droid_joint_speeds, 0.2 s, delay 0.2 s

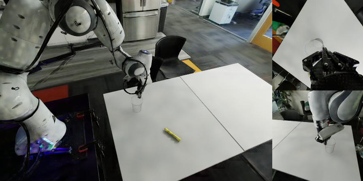R joints 19 41 -4 -114 -1 149 63, 546 137 126, -11 -7 -99, 74 66 -13, 5. Camera 295 -441 849, 25 64 -72, 94 -35 1

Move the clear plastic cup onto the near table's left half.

[0.02, 0.08, 0.00, 0.02, 0.01, 0.09, 0.05, 1.00]
